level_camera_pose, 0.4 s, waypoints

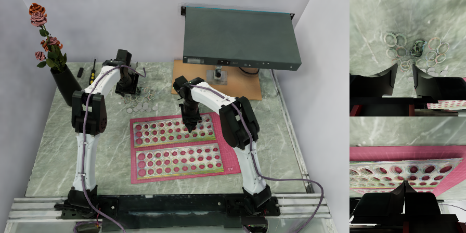R 82 927 501, 0 100 -2, 99 0 11, 0. L -209 926 686, 6 93 36, 99 -1 -15, 45. Camera 949, 1 85 52, 100 -1 0
R520732375500600498599500511000 L448732421506593536599499485045

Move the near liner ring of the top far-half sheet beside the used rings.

R521733375501600498599499511000 L447726426507589545599501484045
